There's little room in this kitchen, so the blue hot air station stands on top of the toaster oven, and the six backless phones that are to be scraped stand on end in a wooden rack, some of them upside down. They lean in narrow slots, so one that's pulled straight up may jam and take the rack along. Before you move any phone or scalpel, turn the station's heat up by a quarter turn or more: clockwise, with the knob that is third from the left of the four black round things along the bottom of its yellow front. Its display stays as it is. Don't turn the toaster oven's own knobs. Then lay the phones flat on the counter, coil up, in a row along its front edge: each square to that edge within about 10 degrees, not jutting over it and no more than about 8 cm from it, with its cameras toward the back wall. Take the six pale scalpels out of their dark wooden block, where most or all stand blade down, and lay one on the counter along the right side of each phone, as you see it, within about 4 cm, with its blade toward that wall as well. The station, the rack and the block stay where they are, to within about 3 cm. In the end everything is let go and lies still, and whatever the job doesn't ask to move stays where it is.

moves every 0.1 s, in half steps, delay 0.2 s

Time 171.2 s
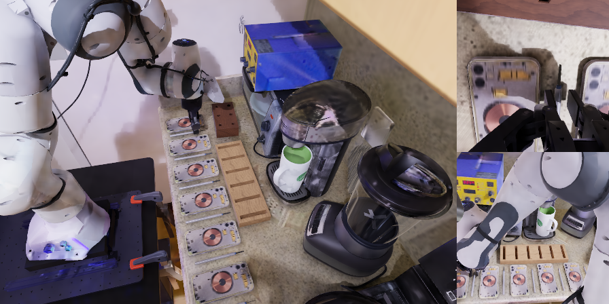C549 R471687440500600500525500403017e439541362

R531442445499512483500
R552428408500520476500
R562418382501526471500
R562410366503530472500
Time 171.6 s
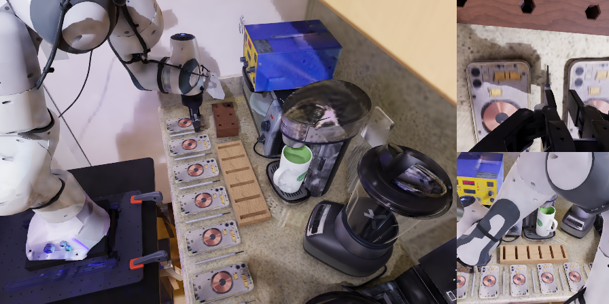C549 R474681436505600499521498402017e433538359

R556404358505530476500
R543396357505526482500
R535390359507522486500
R524378363507520491500
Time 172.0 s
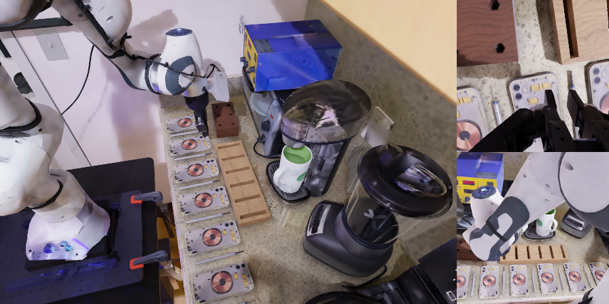C549 R483669418514599497504497400017e414530355

R510372367505520496500
R495360382506520504500
R484356398507520510500
R477354421510518518500
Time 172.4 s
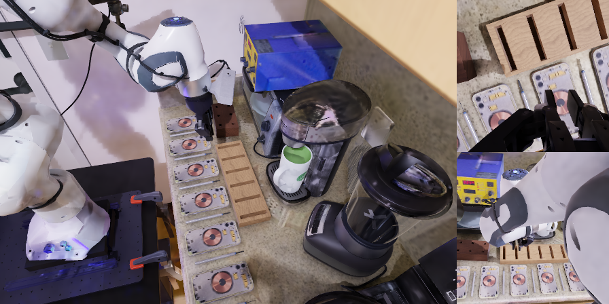C549 R488655399517599497491499400017e391527352

R475352441510518524500
R480374469510514524500e472506464
R489398490510510522500e504498470
R497442503509504516500
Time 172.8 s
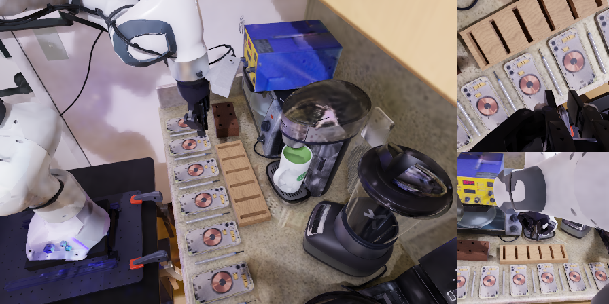C549 R484630382508600496476498403017e371530347

R505474507505502511500
R508494508503500507500
R510502509502500506500
R510502509502500506500
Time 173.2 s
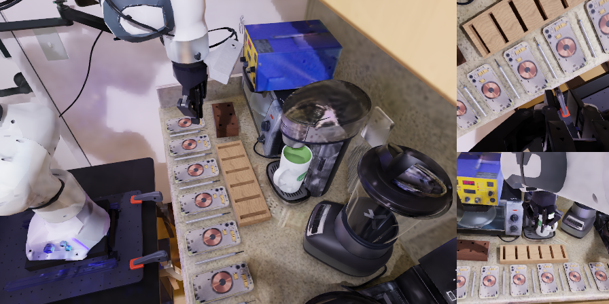C549 R482620381502600499473500404017e368531344

R512502508502500506500
R512500508
R511500506
R508500503
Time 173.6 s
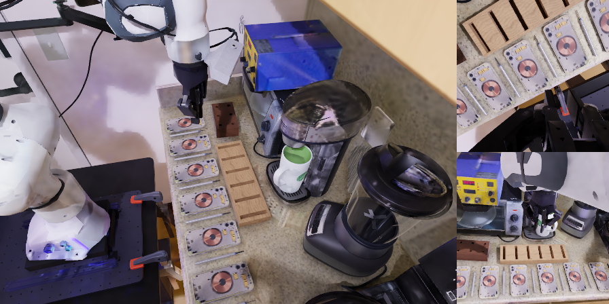C549 R481620381501600500473500404017e369531344

hold
hold
hold
R497498497
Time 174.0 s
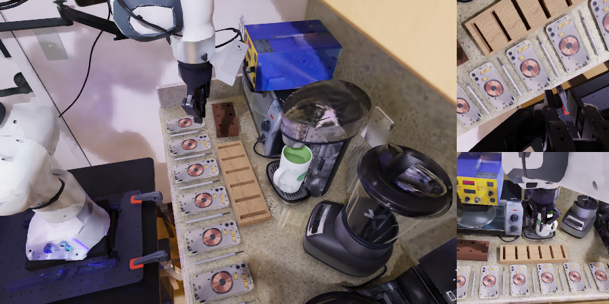C549 R483621382499600501473500404017e373530344

R497498497
R497498497
R497498497
R497498497
R497498497
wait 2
R499504498
R499504498
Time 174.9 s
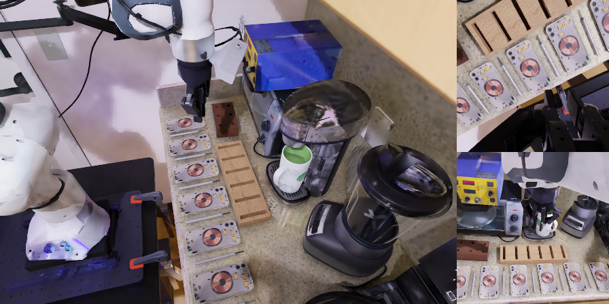C549 R483620382499600500473500404017e372530343

R499506498500500500540
R499504498500500500540
R500502500500500500540
R502500499502500499540
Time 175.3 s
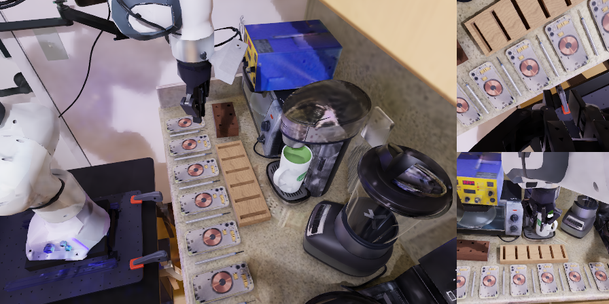C549 R483620382499600500473500404020e372530343

R502500499502500499540
R502500499502500499539
R503500501502500499530
R503500501502500499522
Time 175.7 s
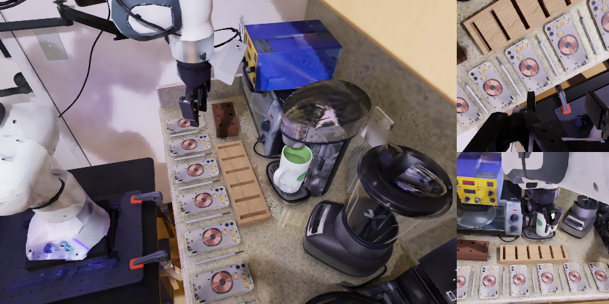C549 R483620382499600500473500404058e372530343

R503500501502500499513
R503500501502500499505
hold
hold
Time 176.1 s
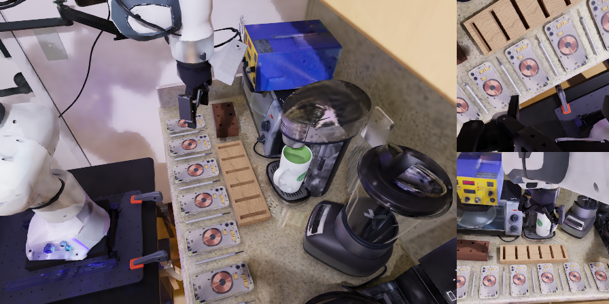C549 R483620381499600500473500404084e372530343

hold
hold
hold
hold
hold
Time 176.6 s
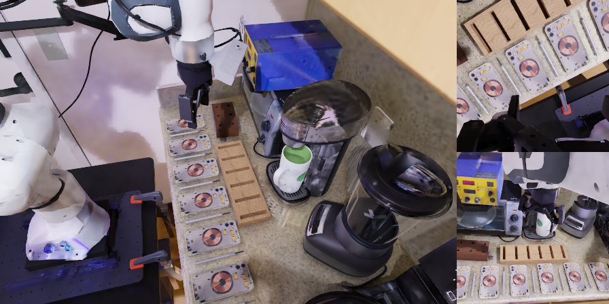C549 R483620381500600500473500404084e372530343

hold
hold
hold
hold
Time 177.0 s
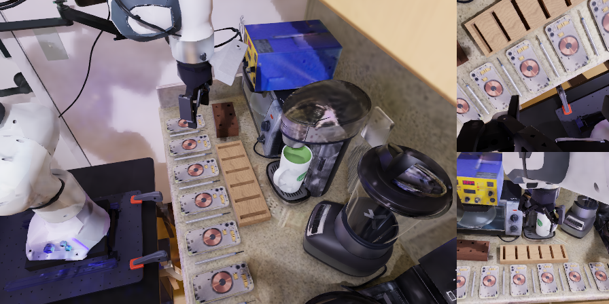C549 R483620382500600501473501404084e372530343

hold
hold
hold
hold
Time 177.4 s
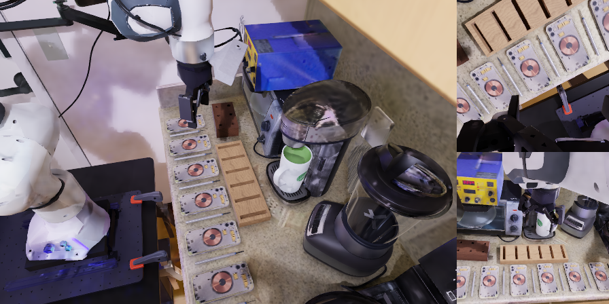C549 R483620382500600501473501404084e372530343

hold
hold
hold
hold
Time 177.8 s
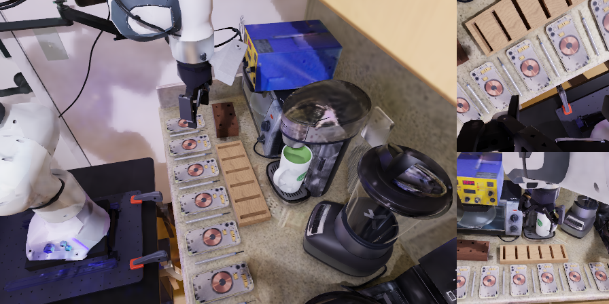C549 R483620382500600501473501404084e372530343

done
